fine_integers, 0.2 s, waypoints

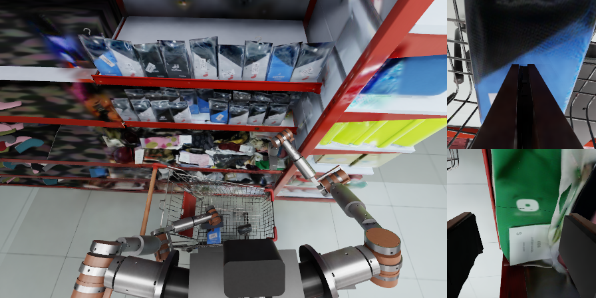R 546 -264 394, 8 -15 -99, 99 -8 9, 50. L 207 120 84, -25 -1 -97, 8 -100 -1, 0. Camera 25 55 1538, 48 -2 -88, -4 -100 0
54591,-26439,39412,21985,20106,-588,5038,20730,11983,8405,-31126,-1212,3949,0

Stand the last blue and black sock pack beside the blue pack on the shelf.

54600,-26437,39417,21992,20087,-592,5010,24453,12428,7232,-30785,-2783,1999,0
